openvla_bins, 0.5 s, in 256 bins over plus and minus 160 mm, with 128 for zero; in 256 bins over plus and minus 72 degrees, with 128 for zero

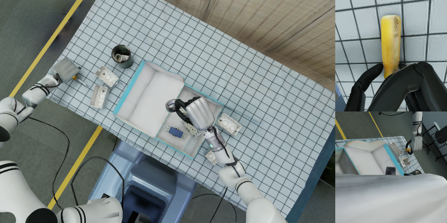R 33 -14 687, -86 -8 50, -27 -77 -58, 17, tips -17 95 112, -35 112 137, -31 78 85, -43 79 67, -60 77 59. L -460 -176 894, -8 14 99, 59 -79 16, 26, tips 9 93 117, 31 116 143, 30 81 88, 41 81 70, 55 84 57. Camera 905, 0 -6 -100

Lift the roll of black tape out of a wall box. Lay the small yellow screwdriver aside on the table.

128 128 128 128 128 128 0 128 128 128 128 128 128 128 128 128 128 128 128 128 128 128 128 129 129 128 128 128 119 128 128 128 128 128 128 128 128 128 128 128 128 128 128 128
